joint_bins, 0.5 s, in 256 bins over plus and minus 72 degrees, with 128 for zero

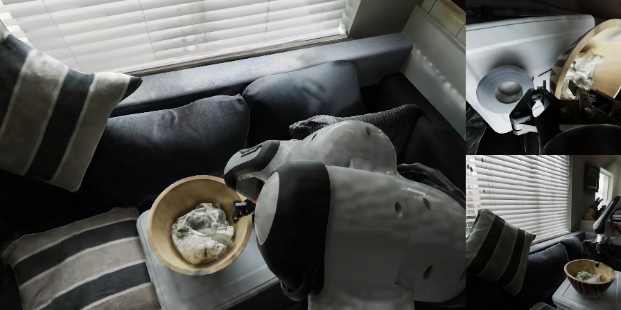R joints -46 32 21 -133 19 150 -39, 439 -125 286, -2 40 -92, 9 91 40, 59. Camera 137 4 1179, 51 -16 -85, -31 -95 0

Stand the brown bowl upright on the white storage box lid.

124 115 128 128 128 114 128 173
